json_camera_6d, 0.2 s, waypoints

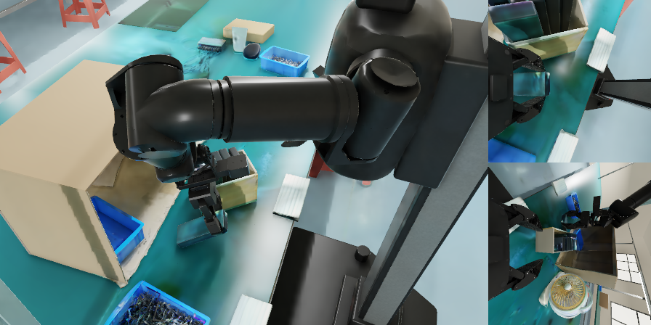R 95 -74 1107, -83 55 3, -40 -64 66, 74. L -63 163 998, 27 69 67, 7 69 -73, 64. Camera 872, 0 -73 -69
{"right": {"position": [0.095, -0.074, 1.107], "rotation": [-0.382, -0.538, -0.751, -0.400, -0.636, 0.660], "gripper": 0.074}, "left": {"position": [-0.063, 0.163, 0.998], "rotation": [0.960, -0.243, -0.141, 0.067, 0.685, -0.725], "gripper": 0.064}}

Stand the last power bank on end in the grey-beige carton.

{"right": {"position": [0.095, -0.074, 1.107], "rotation": [-0.381, -0.540, -0.751, -0.401, -0.635, 0.660], "gripper": 0.075}, "left": {"position": [-0.063, 0.149, 0.997], "rotation": [0.918, -0.387, -0.089, 0.214, 0.671, -0.710], "gripper": 0.044}}
